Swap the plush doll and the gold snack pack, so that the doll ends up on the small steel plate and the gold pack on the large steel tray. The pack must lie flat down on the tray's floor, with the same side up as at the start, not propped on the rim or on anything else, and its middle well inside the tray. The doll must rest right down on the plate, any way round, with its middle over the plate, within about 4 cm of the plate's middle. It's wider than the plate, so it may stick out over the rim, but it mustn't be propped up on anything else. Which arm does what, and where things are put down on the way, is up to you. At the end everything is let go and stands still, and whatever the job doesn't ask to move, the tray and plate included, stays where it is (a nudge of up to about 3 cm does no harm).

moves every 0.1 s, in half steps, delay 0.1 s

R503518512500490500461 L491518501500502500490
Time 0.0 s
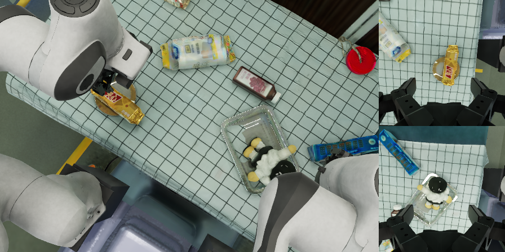C580 R568697253503600502451503413085e507615150 L460700316500600500448500414085e400615214

R506538525500482500461 L483538499500502500490
R513568544498464501464 L468570501500504500493
R519582552498448501473 L461588501502508499500
R519584556499436503483 L453606501502510499500
R519580552498432501493 L453616501502512499500
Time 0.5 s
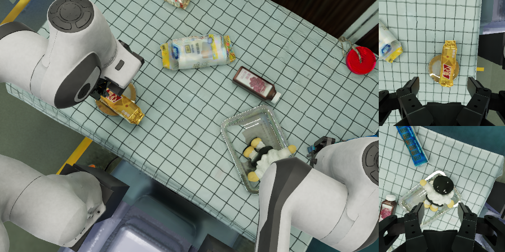C580 R570711262502600502482502402049e515611160 L453714315499600500445499417075e400614216

R517576549498430501500 L459612502500510500500
R517578549498430501500 L467602504500508500500
R515582543498436501500 L480584506502508499500
R516582540498442501500 L486574504502506499500
R510578531498452501500 L492556503
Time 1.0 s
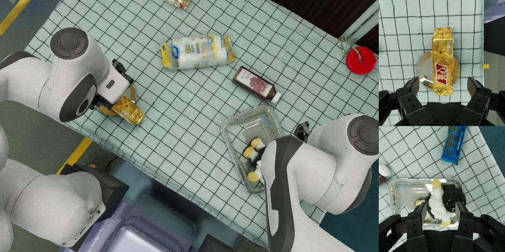C580 R574732273500600500543500410046e529608182 L445740315500600500438500421076e405610227

R507572526500462500500 L495544503
R505558516500478500500 L500520504
R503548508501492502500 L499506503
R501522502
R501506502
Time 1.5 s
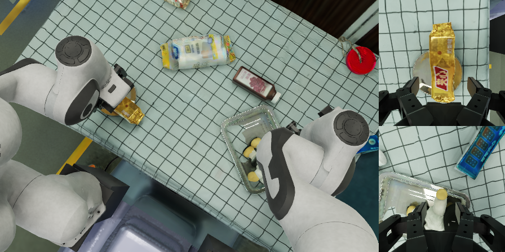C580 R575747277500600500563500423046e534610198 L444747316500600500438500422076e409608235

hold
hold
hold
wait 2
R500516500 L505514497
R501534497 L510528496
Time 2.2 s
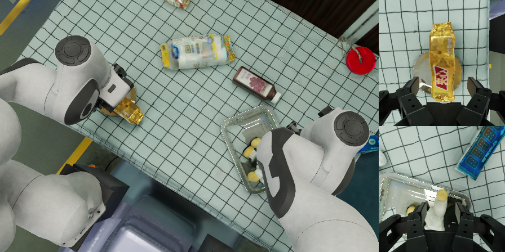C580 R575748277500600500563500423046e534610199 L444747315500600500438500422076e410608236

R502554499 L511550498500496500500
R501562502 L509560499
R500552504 L506560501
R499544503 L506554501502498499500
R499528503 L504544502
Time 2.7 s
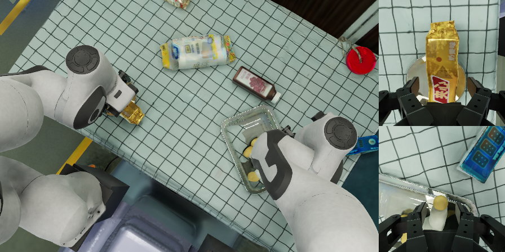C580 R575760277500600500563500423046e537613209 L445760315499600500439500421076e417608250

R501522502 L503538501
R500510504 L503528501
R500504504 L503522501
L501512502
L501504502
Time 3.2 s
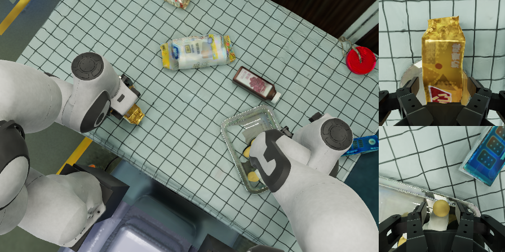C580 R576764277500600500563500423046e538615213 L445767315500600500439500421076e423609261

hold
hold
hold
hold
R500500500500500500460 L502500499500500500460
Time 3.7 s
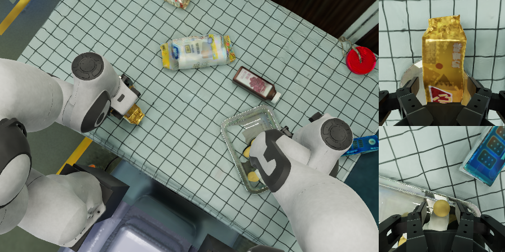C580 R575764277500600500563500423046e538615213 L445767315500600500439500421076e423609262

R500500500500500500460 L500500500500500500460
R500500500500500500460 L500500500500498500460
R500500500500500500466 L500500500500498500460
R499500498500500500475 L500500500500500500460
R499500498500500500476 L499502498500500500460
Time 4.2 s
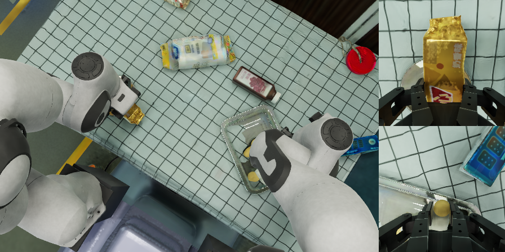C580 R576764277500600500563500423024e538615213 L446767315500600501440500420045e423609261

R499500498500500500477 L499502498498500501460
R499500498500500500477 L499502498498500501460
L499502498500500500460
hold
hold
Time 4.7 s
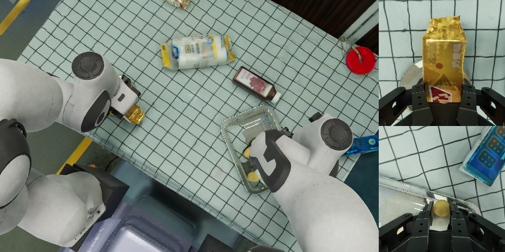C580 R575764277500600500563500423022e538615212 L446767315500600500440500420043e423609261

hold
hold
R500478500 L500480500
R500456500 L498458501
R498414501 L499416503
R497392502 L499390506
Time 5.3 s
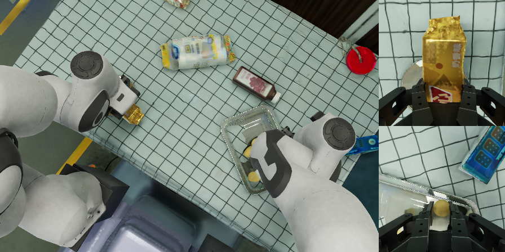C580 R575758277499600500563501423022e536613207 L445763315500600500440500420043e420609255

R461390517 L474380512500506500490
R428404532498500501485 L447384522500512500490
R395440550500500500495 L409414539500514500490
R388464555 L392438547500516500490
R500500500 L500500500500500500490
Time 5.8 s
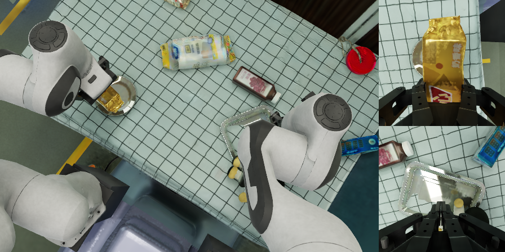C580 R559735285499600501564501423001e529608190 L433737320500600500433500426043e404611225

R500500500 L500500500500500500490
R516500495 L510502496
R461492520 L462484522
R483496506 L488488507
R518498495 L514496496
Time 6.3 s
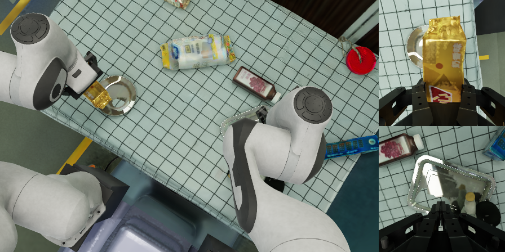C580 R554735286499600501564501423001e528608191 L428737321500600499432499426043e404611225

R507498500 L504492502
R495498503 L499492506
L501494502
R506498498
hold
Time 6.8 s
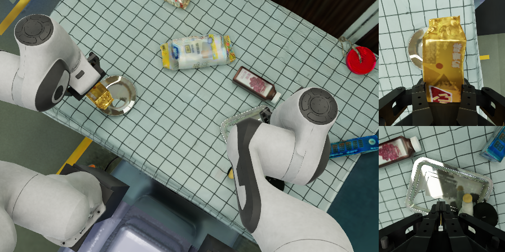C580 R556735286499600501563501422001e528608190 L429737321500600500432500426043e404611224

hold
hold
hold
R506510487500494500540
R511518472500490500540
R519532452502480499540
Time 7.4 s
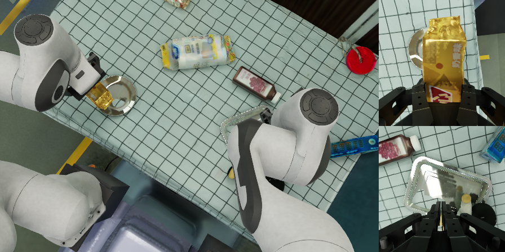C580 R556736284499600500565501424008e529608190 L429737321500600500432500427043e404611224

R523536443501470497533
R520536442501472497524
R520530449502478499515
R517522463502486499506
R514518470500492500500
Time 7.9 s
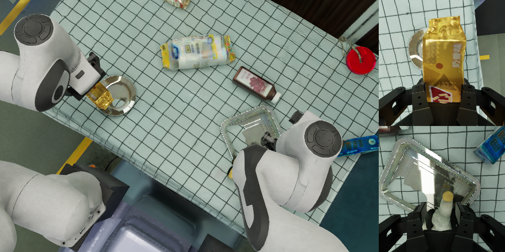C580 R561744271500600500580501440046e529608187 L429737321500600500432500427043e404611224

R506510487
R502504496
hold
hold
R501518502
R502536503
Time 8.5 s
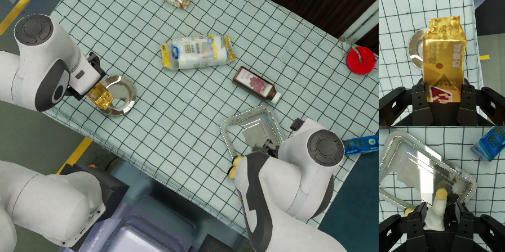C580 R562746268500600500582501442046e530608187 L429736321500600500432500427043e404611224

R501558502
R502564503
R499554503
R499544503
R499530503
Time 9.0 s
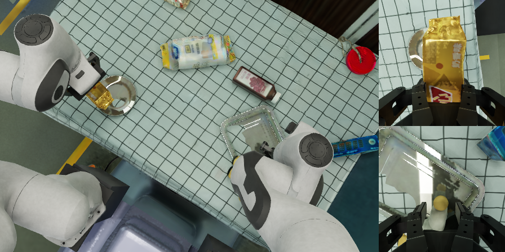C580 R562759268500600500582500442046e533610200 L429736321500600500432500427043e404611224

R501524502
R501512502
R499504503
hold
hold
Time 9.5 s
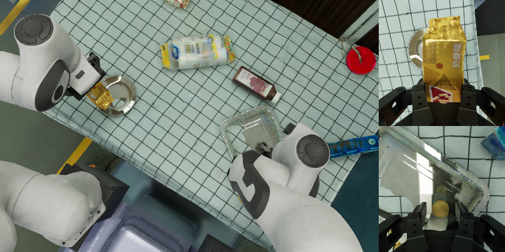C580 R563763269500600500582500442046e534611205 L429736321500600500432500427043e404611224

hold
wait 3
R500500500500500500460
R500500500500500500460
R500500500500500500460
R500500500500500500466
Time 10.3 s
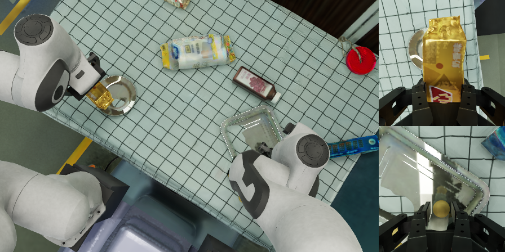C580 R562763269500600500582500442029e534611205 L429736321500600500432500427043e404611224

R500500500500500500475
R500500500500500500476
R500500500500500500477
R500500500500500500478
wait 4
R500478500 L478500502
R503458501 L457498503
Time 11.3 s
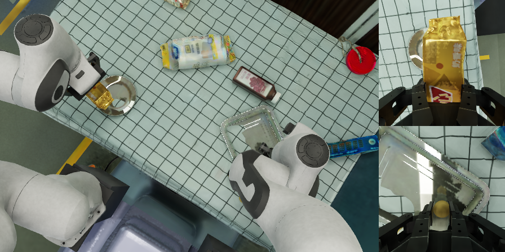C580 R562763269500600500582501442022e533611203 L429737321500600500432500426043e404611224

R499418503 L415494509500506500490
R496398500 L395494510500510500490
R462394519 L383494510500518500490
R432406538 L388496510500524500490
R401442560 L407496509500522500490
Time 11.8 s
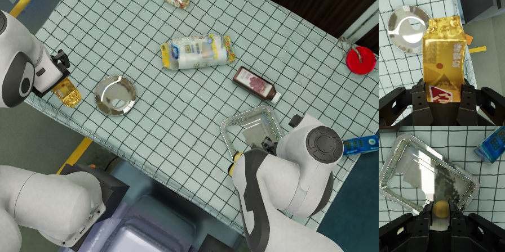C580 R558741272499600501582501442022e528607185 L407735323500600500425500433043e403612221

R393468566 L415498509500518500490
R392490569 L440500507501512502490
R390498572 L451500505499508503490
R388500573 L476500503
R390500572 L489502502
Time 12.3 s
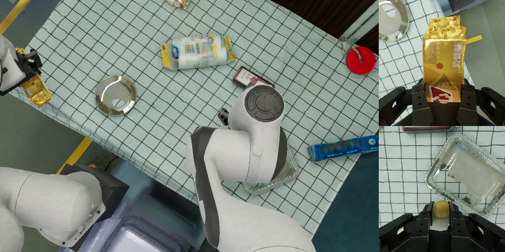C580 R529735289500600501582501443022e524608189 L390734324500600500418500443043e402612222

R391500571
R390500572
R390502572
R390500572
R392500573
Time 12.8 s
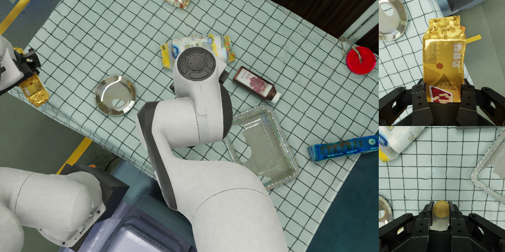C580 R500735307499600501582501442022e520612206 L389734325500600500418500443043e402612223

R392500573 Le492502498
R392502573 Le491502496
R391504574
R392516573
R395530574
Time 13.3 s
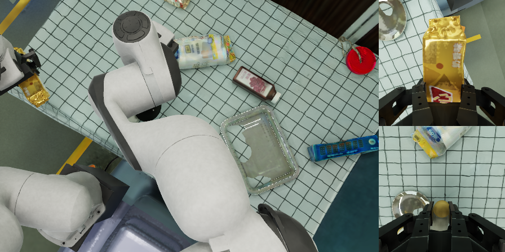C580 R470735324499600500582501442022e514622225 L389735325499600500418499443042e401612223

R417558560
R434574549
R469576529
R486566519
R502550506
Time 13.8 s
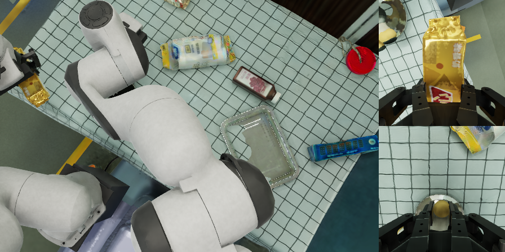C580 R453752336499600499582500442021e505637241 L389734325499600500418499443042e401612223

R502542503
R499534503
R500530504
R500522504
R502518503
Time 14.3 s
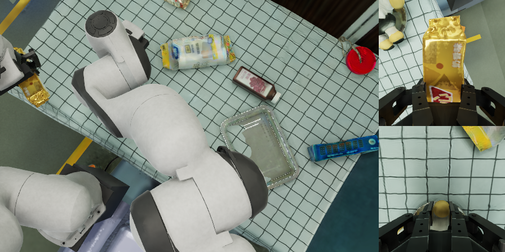C580 R453761336499600499582500442021e504642244 L389734325499600500418499443042e400612223

R502510503
R500504504
hold
hold
hold
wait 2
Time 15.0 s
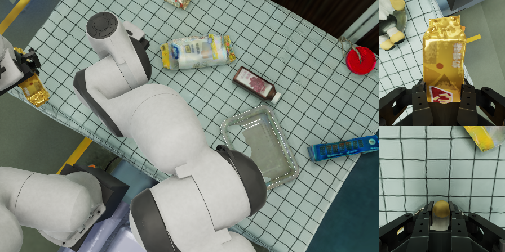C580 R453763336499600500582500442021e504643245 L389734325499600500418499443042e400612223

hold
hold
hold
R500500500500500500525
R500500500500500500525
R500500500500500500525
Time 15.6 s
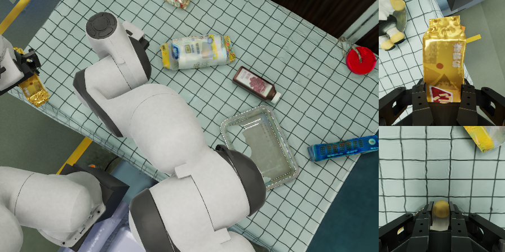C580 R453763336500600500582500442025e504643245 L389734325499600500418499443042e400612223

R500500500500500500516
R502500499500500500507
hold
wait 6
R497478499
R496456498
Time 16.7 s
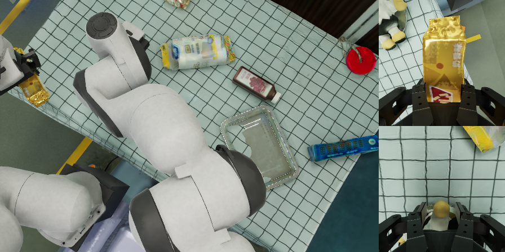C580 R453762336500600500582500442045e504642244 L389734325499600500418499443042e400612223

R498420494
R504404491
R536404475
R564412459
R595440440 L522500493
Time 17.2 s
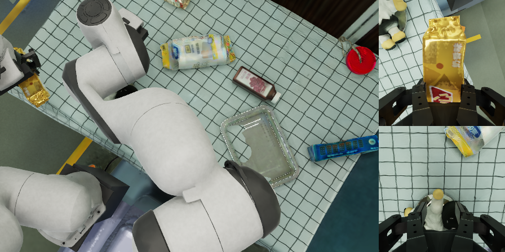C580 R457741334500600501582500442045e508632236 L389734325499600500418499443042e400612222

R601460436 L542500488
R605486431 L580500477
R605494434 L599498473500502500490
R605494434 L621498466500504500490
R606492435 L627498465
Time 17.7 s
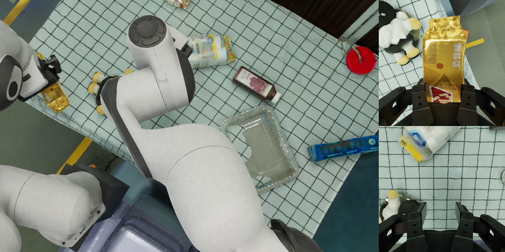C580 R485733318500600500581500442045e518616217 L406734320500600500417500444042e399614217

R606494435 L628500464500504500490
R607496434 L631500464
R606496435 L630500465500504500490
R606494435 L630498465500506500490e480492536
R607492437 L630500465e492484550
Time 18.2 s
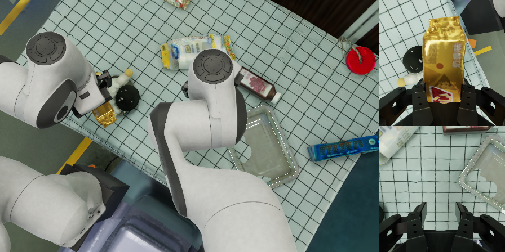C580 R514732301500600500581500442045e522609199 L439734310499600500414500448042e396616216

R607494437 L630502465499504498490
R607494437 L631502467500506500490
R604494436 L631502467500506500490
R607494437 L632500466498504501490
R609494436 L631502467498504501490
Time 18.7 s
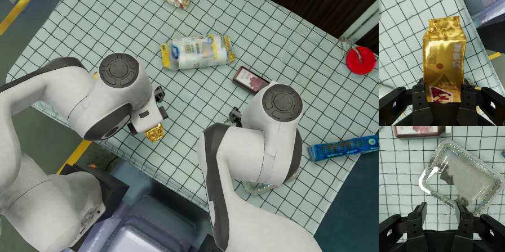C580 R542730284500600500581500442045e524607184 L473734301500600501412500453042e400611230

R611494437 L632502469500506500490
R609494436 L631502467499506498490
R607492437 L630502465
R607494437 L631502467498504501490
R608492439 L632504466500506500490
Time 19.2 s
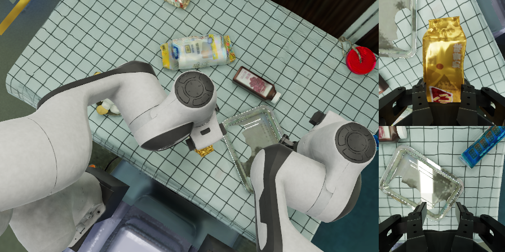C580 R571729267500600501581501442045e526607175 L506734291500600500410500457042e419608243

R610494438 L631504464
R599494444 L628508466498504501490
R591494449 L629514468
R574496460 L623540470499504503490
R566496465 L616562469
